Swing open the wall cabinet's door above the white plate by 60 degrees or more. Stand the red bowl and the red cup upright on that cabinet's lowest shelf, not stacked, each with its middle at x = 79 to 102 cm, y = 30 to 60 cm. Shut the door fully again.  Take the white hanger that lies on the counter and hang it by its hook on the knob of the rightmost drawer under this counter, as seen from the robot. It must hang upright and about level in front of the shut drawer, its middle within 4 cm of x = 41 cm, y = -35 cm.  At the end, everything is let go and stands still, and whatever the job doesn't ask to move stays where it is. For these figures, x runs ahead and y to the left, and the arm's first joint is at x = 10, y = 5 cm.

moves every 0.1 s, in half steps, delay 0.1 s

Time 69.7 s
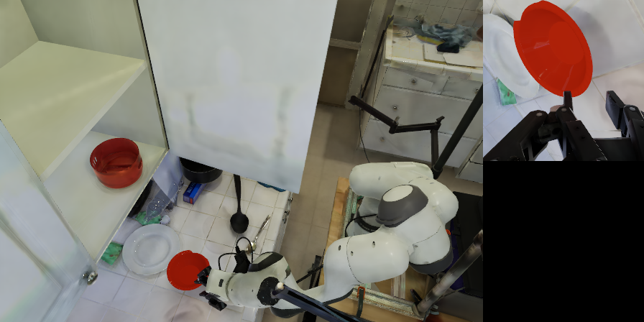C548 R471782365440572534537563432035e608680357

R511510497506494500500
R511510497504494499500
R513510499504494499500
R511508500
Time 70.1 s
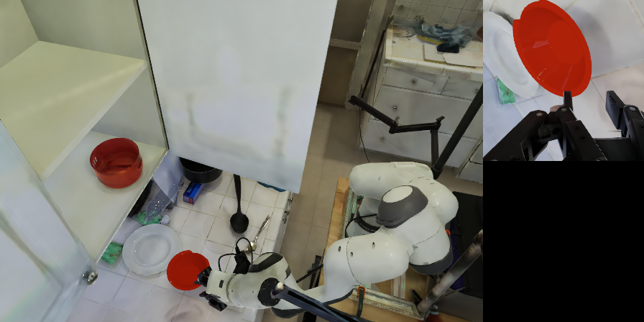C548 R471783365439572533539564433035e608680357

R510506502
R510504504
R507502504
R506500503
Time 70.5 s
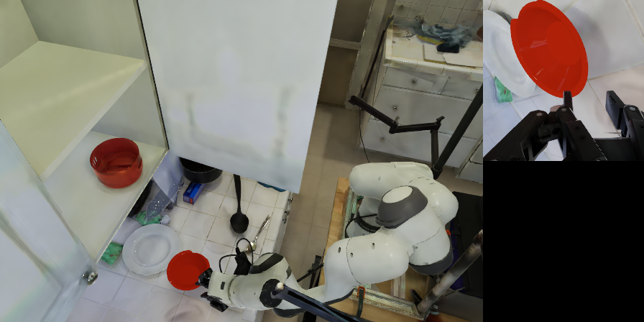C548 R472784365439572533540564434035e608680357

R506498500
R504498499
R504496499
R504496499
R504496499
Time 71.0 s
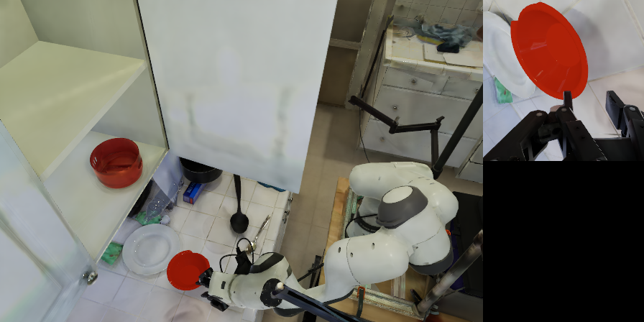C548 R472784365439572533540564434035e608680357

R503496500
R501496501
R500496503
R500496503
R499496501
hold
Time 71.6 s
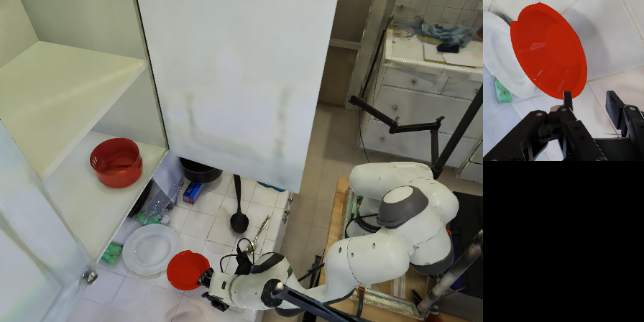C548 R473784365439572533539564434035e608680357

hold
hold
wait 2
R488522514
R478540524
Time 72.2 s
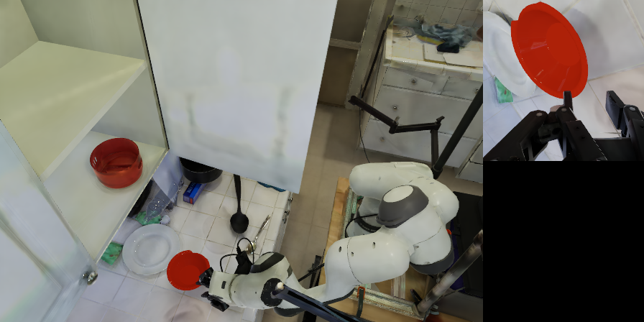C548 R473784365439572533539564434035e607680357

R470552529
R461556529
R463546519
R463540511
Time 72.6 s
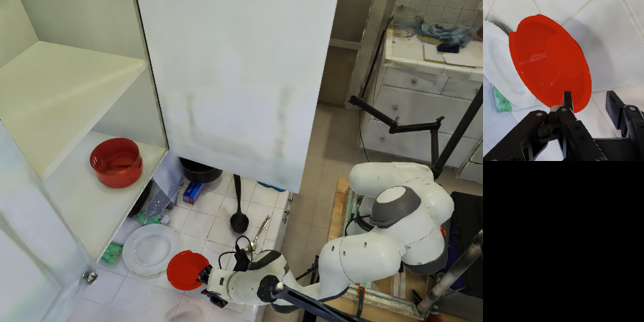C548 R471789371440573534539563433035e604681357

R467536504
R467534501
R469534502
R470530501
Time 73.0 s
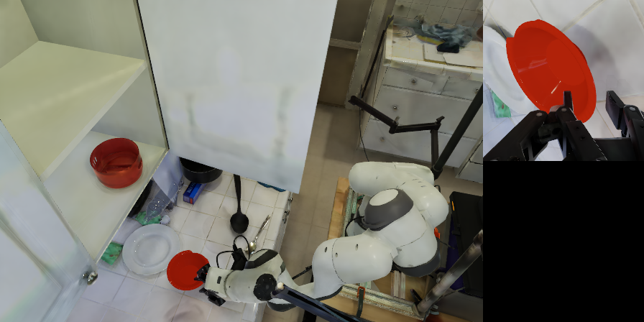C548 R469792372440572534539563433035e601684357

R470530501
R470530501
R473528501
R475524500
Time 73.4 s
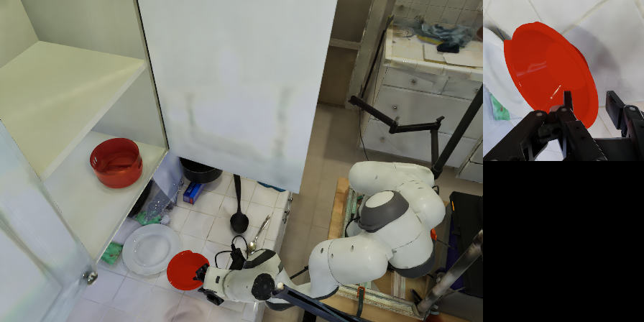C548 R468794374440572534539564433035e599685357

R476522498
R477520494
R479518493
R479518493
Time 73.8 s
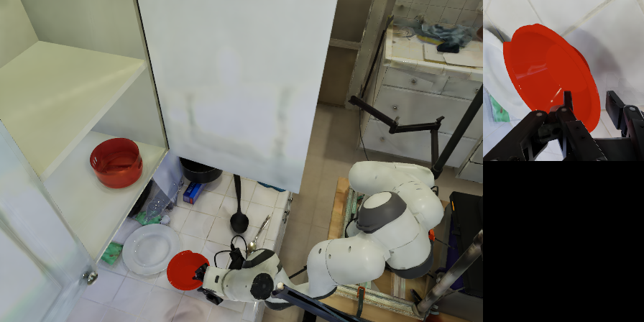C548 R467795374440572534539564433035e598686357

R479516493
R482514495
R487510498
R493506498
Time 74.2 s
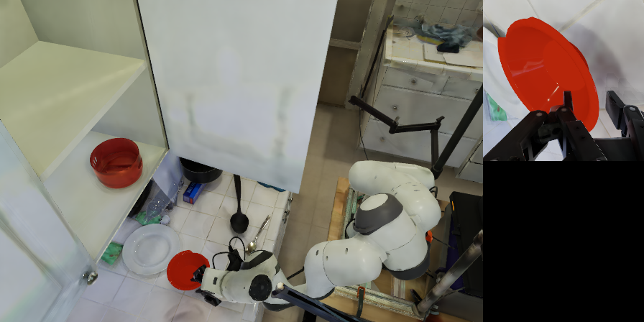C548 R466797374439572533539564434035e597687357

hold
hold
R503496497
R503496500
